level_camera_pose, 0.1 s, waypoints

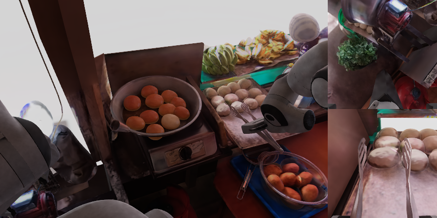R 386 868 864, -38 68 63, 88 5 48, 55. L -307 576 342, 1 100 0, 50 0 87, 78. Camera 983, 0 67 74, 100 0 0
R596717466462568563588505548055 L423644335501600500550500587078

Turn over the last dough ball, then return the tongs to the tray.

R595696464455577546583519552055 L423644335500600500550500587078
